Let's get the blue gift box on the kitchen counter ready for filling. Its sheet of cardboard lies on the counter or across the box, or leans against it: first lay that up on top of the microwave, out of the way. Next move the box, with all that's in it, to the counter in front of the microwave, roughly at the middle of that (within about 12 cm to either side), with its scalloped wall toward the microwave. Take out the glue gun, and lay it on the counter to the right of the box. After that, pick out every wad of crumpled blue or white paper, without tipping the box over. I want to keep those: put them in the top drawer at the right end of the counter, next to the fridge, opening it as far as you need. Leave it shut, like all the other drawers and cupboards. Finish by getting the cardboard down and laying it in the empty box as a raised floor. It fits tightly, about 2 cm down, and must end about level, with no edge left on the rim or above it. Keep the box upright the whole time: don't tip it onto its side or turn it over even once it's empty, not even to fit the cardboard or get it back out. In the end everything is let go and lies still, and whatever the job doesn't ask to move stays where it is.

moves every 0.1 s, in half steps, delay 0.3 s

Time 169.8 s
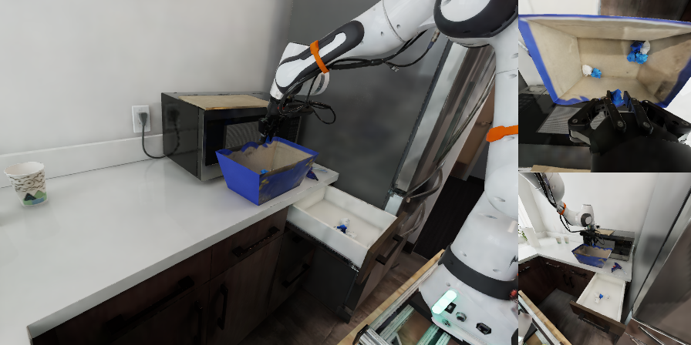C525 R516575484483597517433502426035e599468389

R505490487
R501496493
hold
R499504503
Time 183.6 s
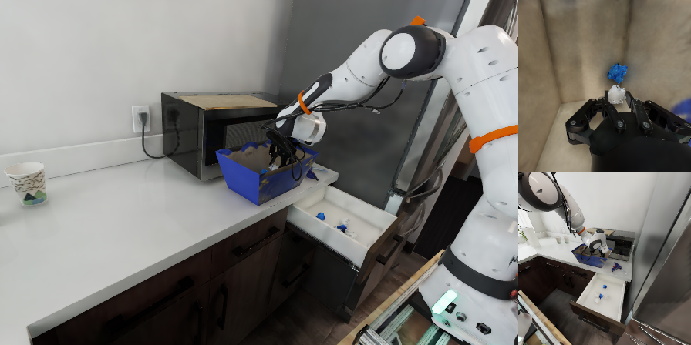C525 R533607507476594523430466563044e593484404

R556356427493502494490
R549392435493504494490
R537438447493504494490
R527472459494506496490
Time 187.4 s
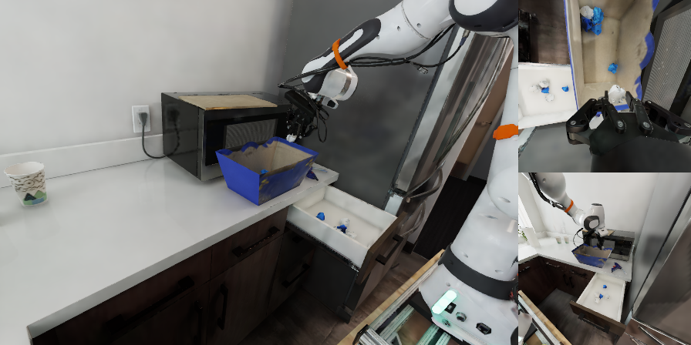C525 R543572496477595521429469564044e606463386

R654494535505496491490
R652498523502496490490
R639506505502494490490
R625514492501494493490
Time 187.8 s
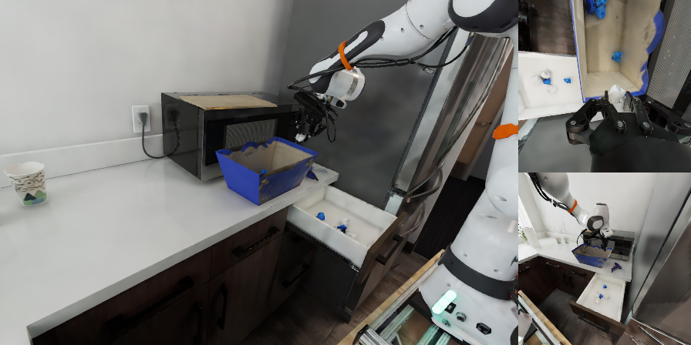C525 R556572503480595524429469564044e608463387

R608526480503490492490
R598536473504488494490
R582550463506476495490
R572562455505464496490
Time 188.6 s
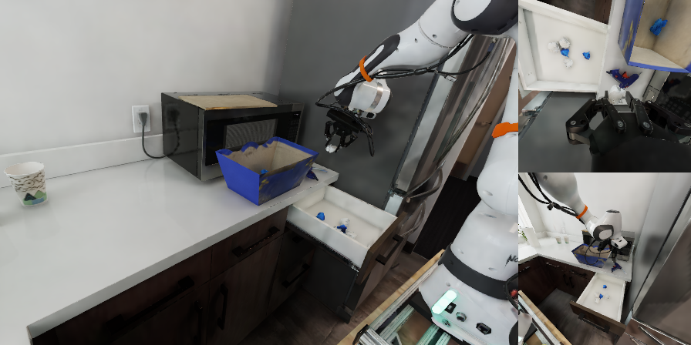C525 R590583505487596524419476554044e614463390

R493642406506452495490
R491648402507452492490
R492648404507452492490
R494648408506452490490
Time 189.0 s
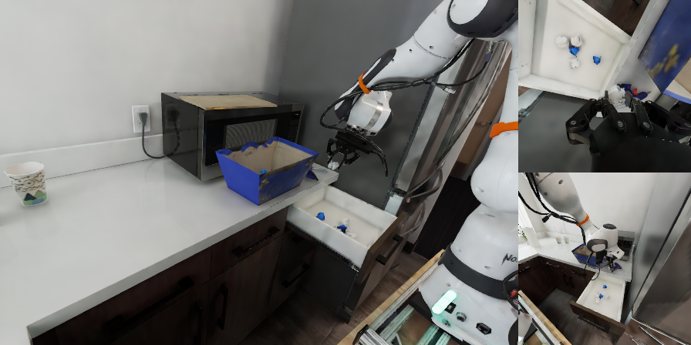C525 R592603493482596522407476529044e615466395

R495648429506460493490
R494650450506468493490
R491646482505480496490
R487646510504490498490
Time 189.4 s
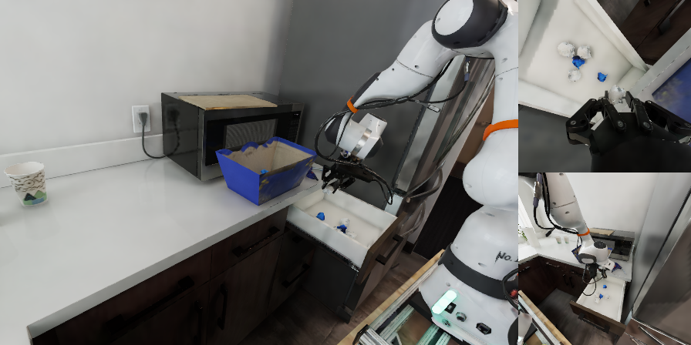C525 R589623481480596520403478508044e615473404

R485620525
R488596530
R494558525505500497515
R498526519505498497515
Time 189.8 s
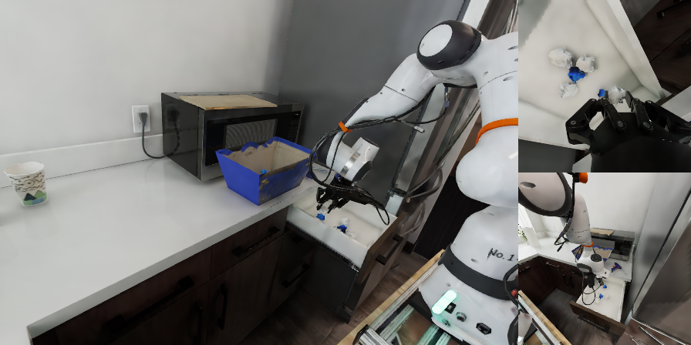C525 R587644476480596518402480498044e620487418

R502504513505498497515
R504494509505496497509
R506492504505496497500
R507494501505496497500
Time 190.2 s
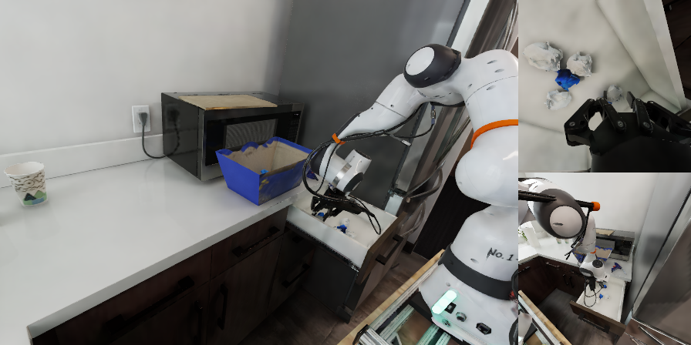C525 R585654479480596518402480499059e620498425

R507496497
R508500494
R507500492
R505500491
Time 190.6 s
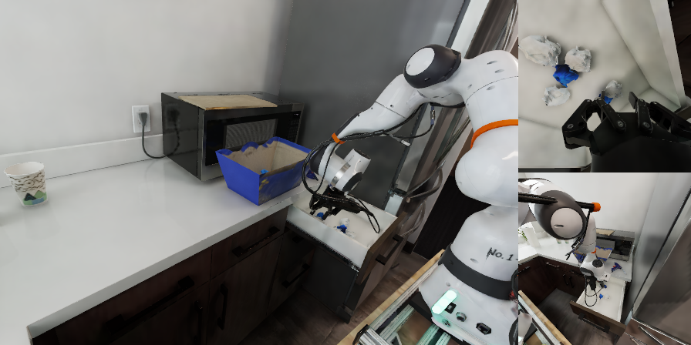C525 R584653480480596520402480497059e621498425

R502498495
R498498496
hold
hold
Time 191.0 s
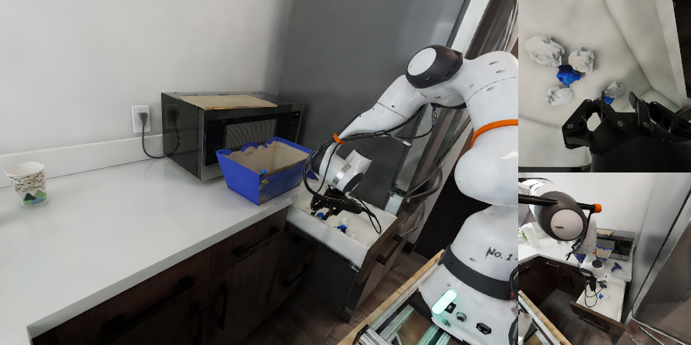C525 R586653479480596520402481496059e622498425

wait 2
R506468495
R513438490
R520386482500500500508
R526342475498498501508
R516310477497486499506
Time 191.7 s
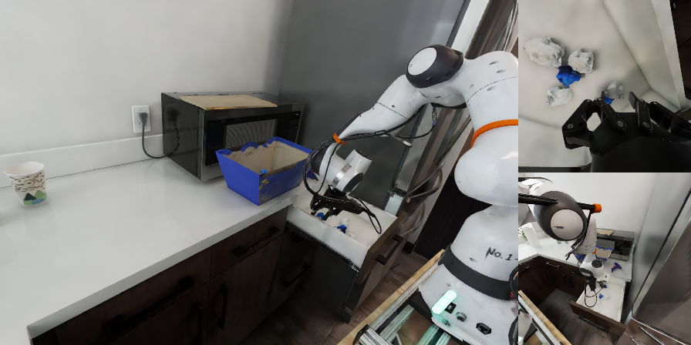C525 R586653479480596520402481496059e622496424

R506292484497472499500
R489282490498462496500
R478284491498458496500
R477294489498458496500
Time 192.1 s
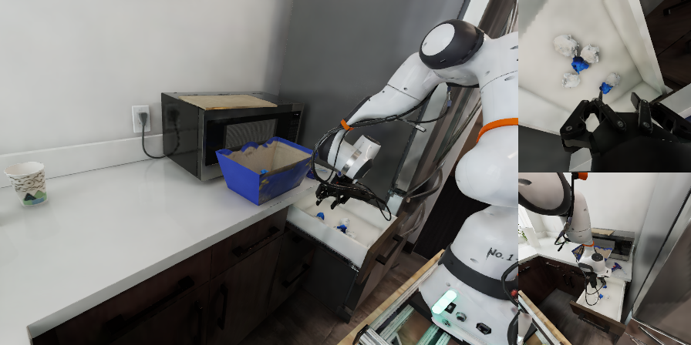C525 R589635480480596521402482489067e620482414

R480306490498458496500
R471330496500458496500
R461350501500458496500
R438378509500456496500
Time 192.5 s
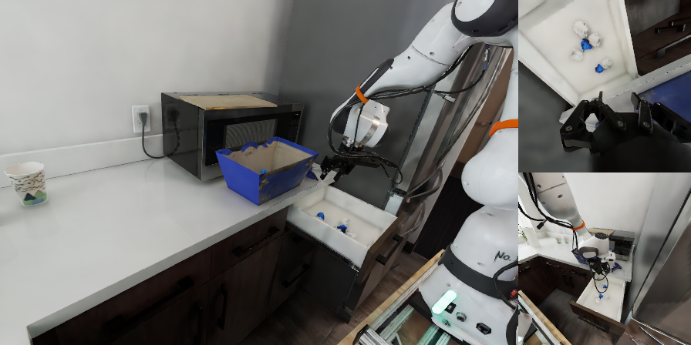C525 R586601483478596518409486462067e618463391

R422398517500452496500
R405424523500462496500
R394444528500472496500
R379466531499480494500
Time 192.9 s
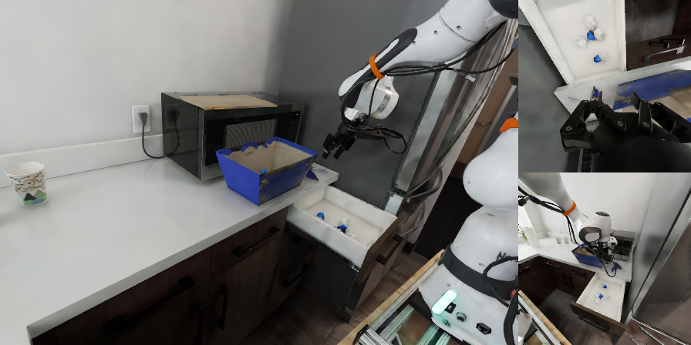C525 R579581484478596515419490442067e620458379

R368486534499486494500
R355508540499490494500
R345524542499492494500
R339538548499494494500
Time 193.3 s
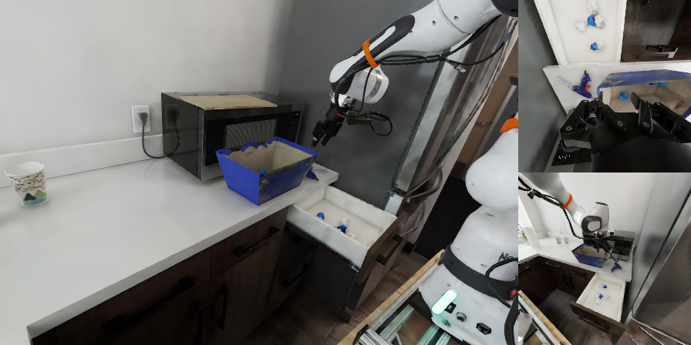C525 R566574487478596516427495432067e618458380

R333546550499494494500
R359544547
R385538543500500496500
R430524535
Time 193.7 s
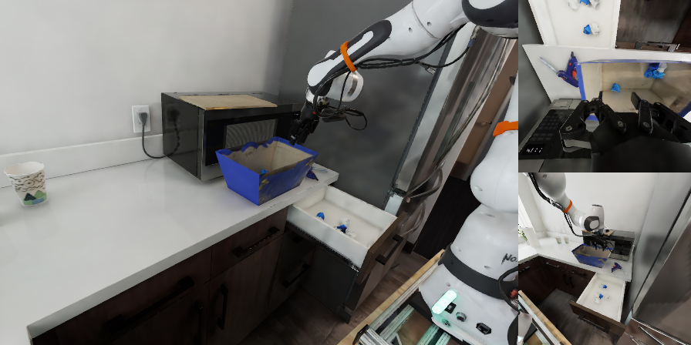C525 R545576491480597516432498427067e611463387

R462510527
R483498521
R492494515
R493494508
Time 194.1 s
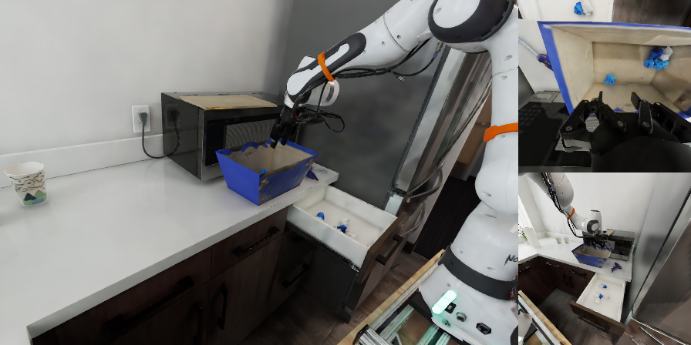C525 R529583494481597517434500425067e603470395

R494498501
R495500498
hold
hold
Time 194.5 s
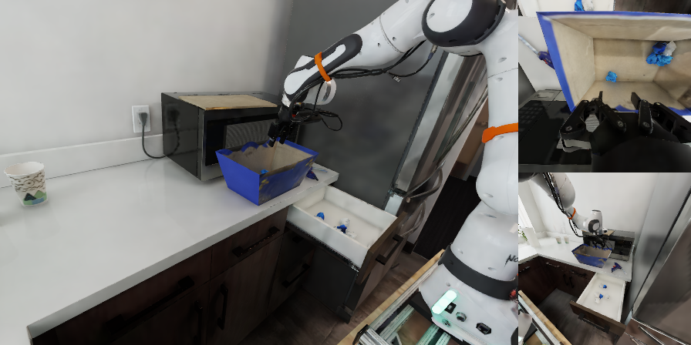C525 R528582497482597517433500426067e601472397

hold
hold
hold
hold
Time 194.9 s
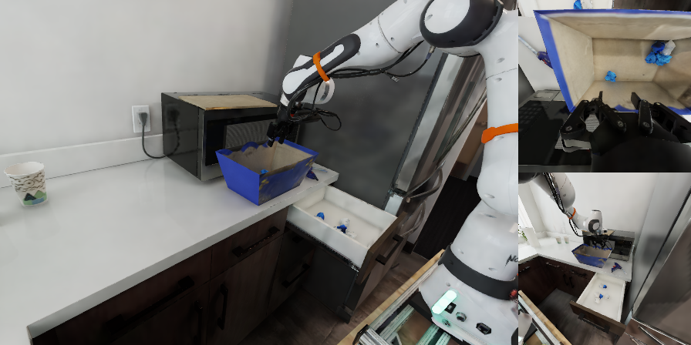C525 R527582497482597517432500426067e601472397

hold
R498524501
R494548505
R486594513
R478630524
R469648532
R465654539
R467624538
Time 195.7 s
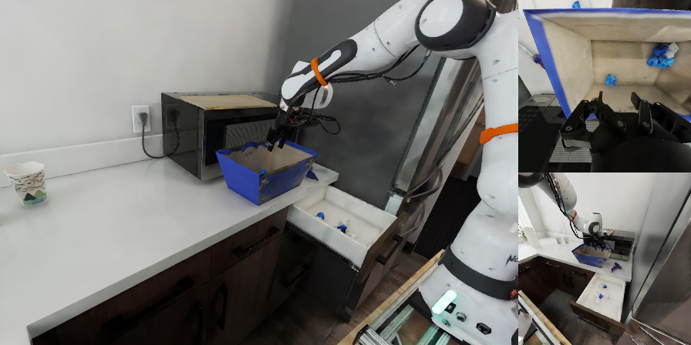C525 R527589496483597515432500426067e599475400

R471594536504498505500
R476562533504498505500
R479542530506498504500
R480532527506498504500
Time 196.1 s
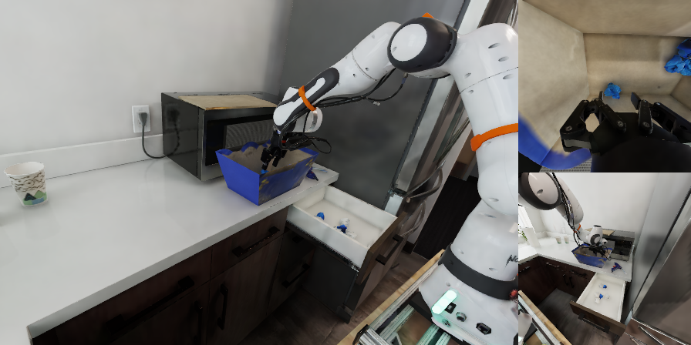C525 R525611498484598514433499426067e594486408

R482532522506498504500
R485522520506498504500
R488514517506498504500
R492506515506498504500
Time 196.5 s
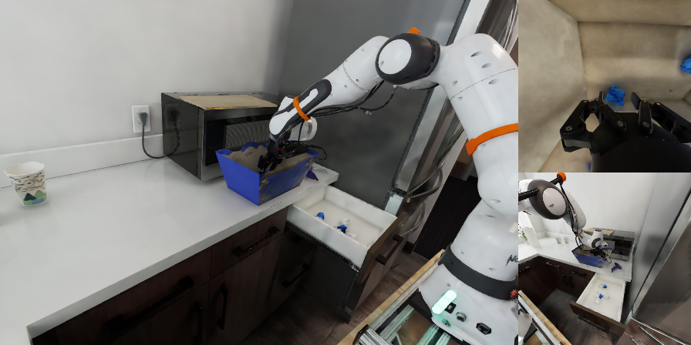C525 R523619500484598513433499426067e591493411

R493500514506500504500
R493500514506498504460
R494500512506498504460
R495502509504498503460
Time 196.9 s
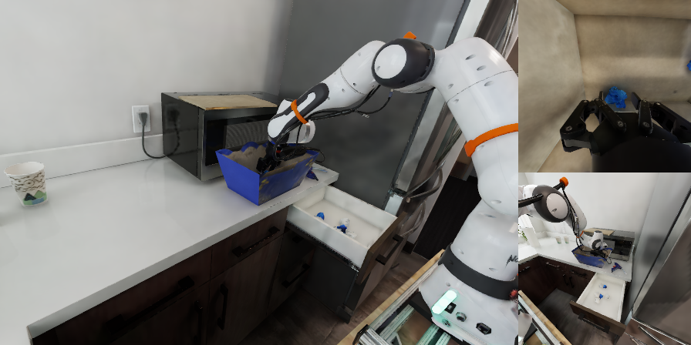C525 R522621501484598514433499426067e590495412

R498502505503498501460
R499502503503498501460
R501502502501500502460
R500502500500500500460
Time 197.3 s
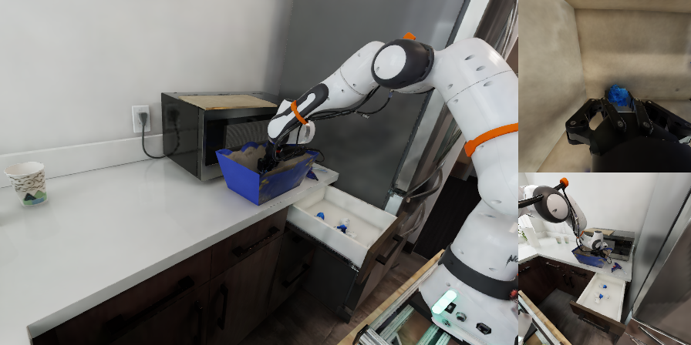C525 R521621502482597516433500426044e590495412

R501502497500500500460
hold
hold
hold
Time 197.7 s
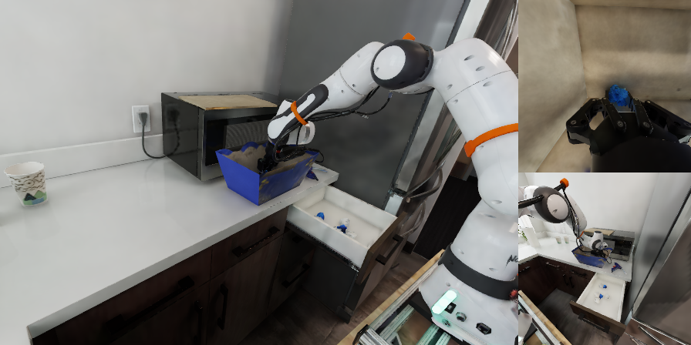C525 R521621503482597517433500426042e590495412

hold
R506476493
R510452489
R520406482
R528362471
R538326458
R549308444493500499490
R553306435492500497490
R559314432492500497490
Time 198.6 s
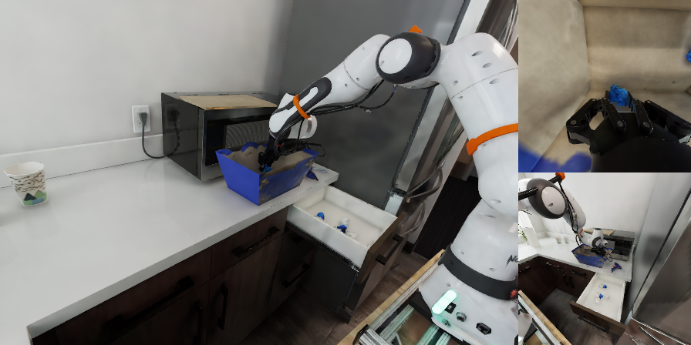C525 R521608504481596519433502426042e593488408

R554352437492500497490
R548388442492500497490
R538438453492500497490
R529472462492500497490
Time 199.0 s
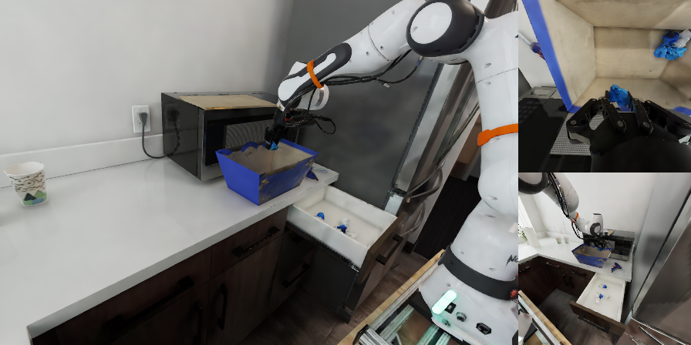C525 R525584501481596519433501426042e598476400

R523492469492498497490
R520496473494498496490
R517494476495500498490
R517490479
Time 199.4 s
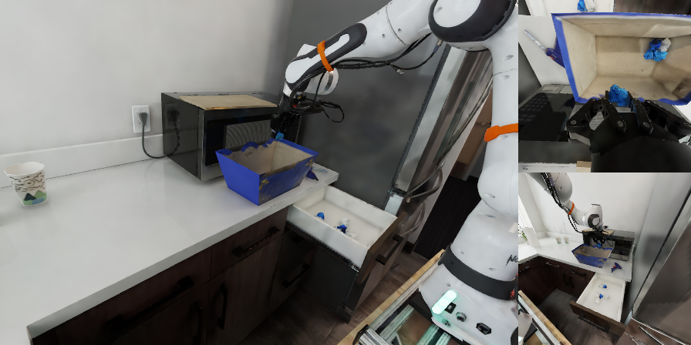C525 R528573497481596519433501426042e602469394

R516488482
R510488484
R506492488
R500496491
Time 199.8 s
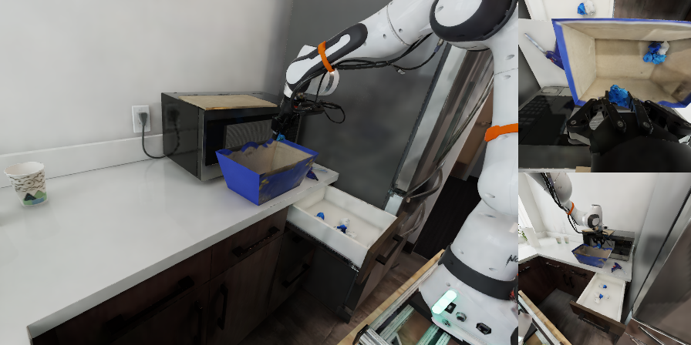C525 R529574496482597517433501426042e603469393

R498502496
R496504502
R497504504
R498502505
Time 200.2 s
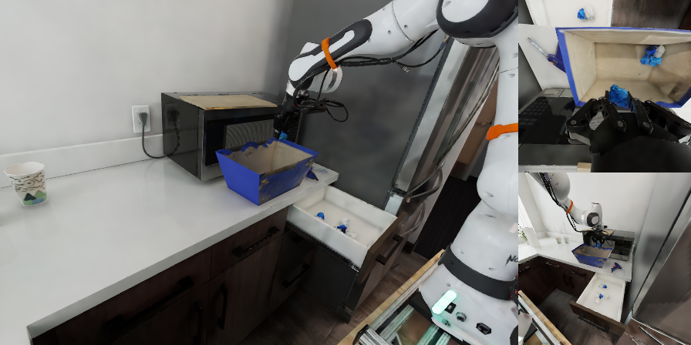C525 R530572494482597516433500426042e604467392

R498502505
R496502506
R495502504
R495502504
R495502504
R496502506
R496502506
R496502506
R496502506
R496502506
R496500506
R497500504
R497500504
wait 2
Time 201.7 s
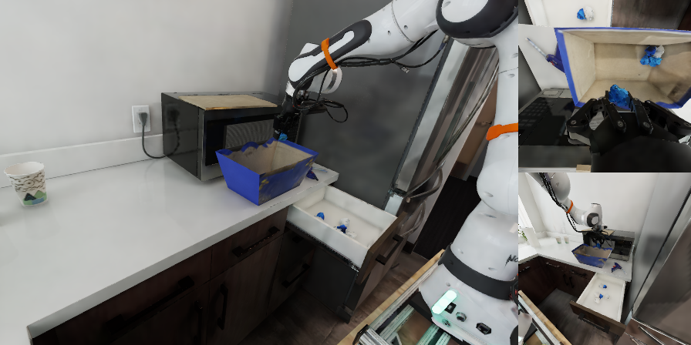C525 R530573494482597516433500426042e604468392

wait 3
R529494495
R556490491
R606482481
R649474469
R674472457
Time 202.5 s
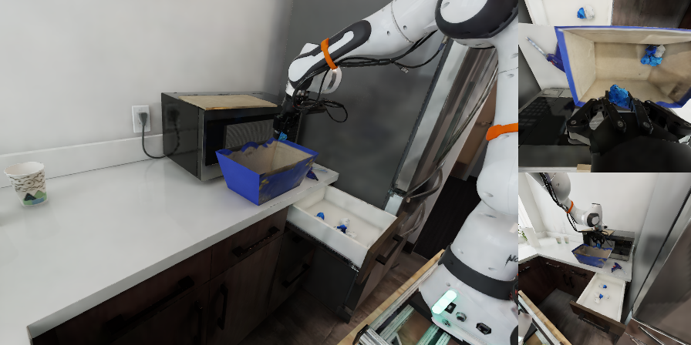C525 R531573495482597516433500426042e605467392

R681472447503502501490
R671484441
R660498440
R647516441
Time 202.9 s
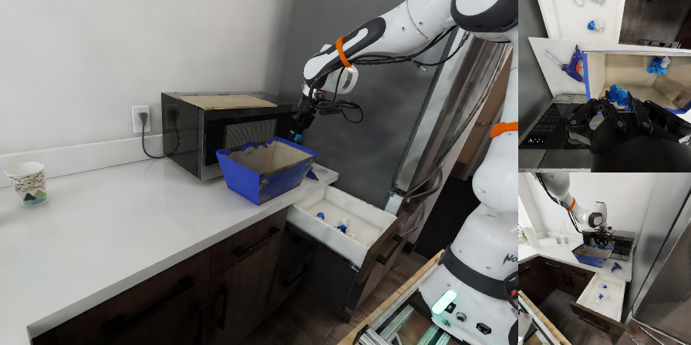C525 R552571496482597516433499426042e612463387

R637528448503502501490
R624546454
R616560460
R602578467
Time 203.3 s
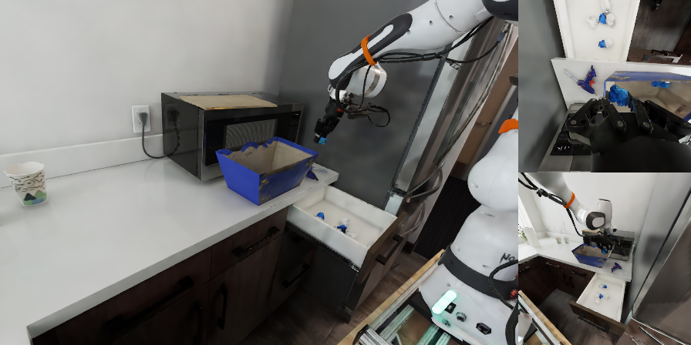C525 R575572492481597517432499427042e619458381

R591594472
R574620483503502501490
R561642493
R553662499
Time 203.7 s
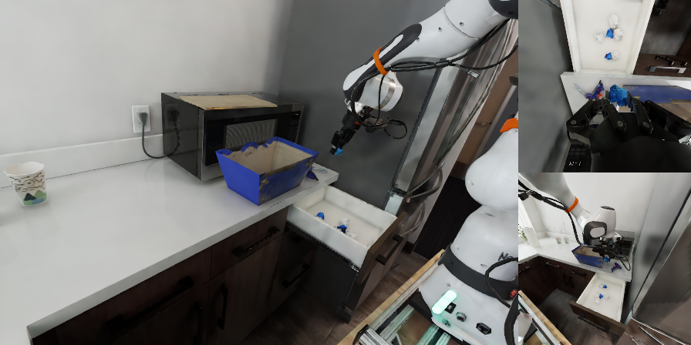C525 R589581489481597518432499427042e621458381

R546674505
R540678510
R533678518500502500490
R520674528
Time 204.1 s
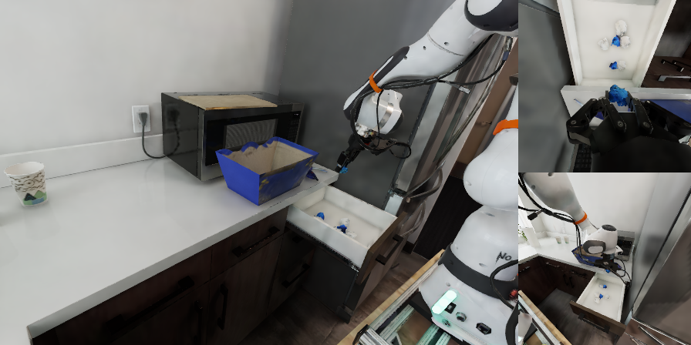C525 R599604488480596519431500428042e620465393

R510670535
R494660538
R482652542
R478620537
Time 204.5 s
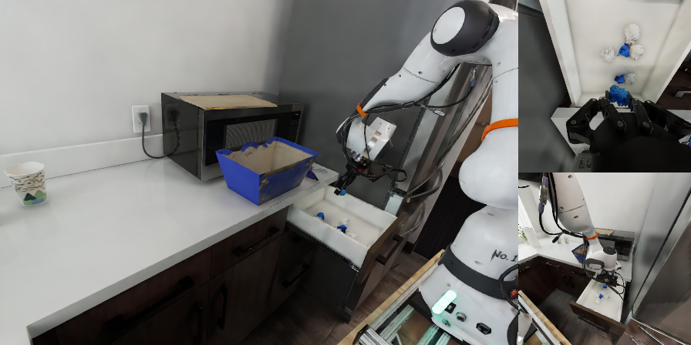C525 R604627489481596518430499428042e620476408

R479594534
R486554527504500500515
R492522521504500500515
R496502515503500501515
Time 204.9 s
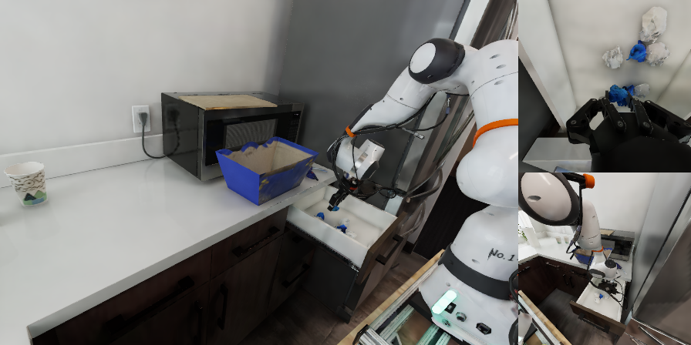C525 R602651492481597517430499428042e622493422

R498494510503500501509
R498492505
R498494501
R500496500
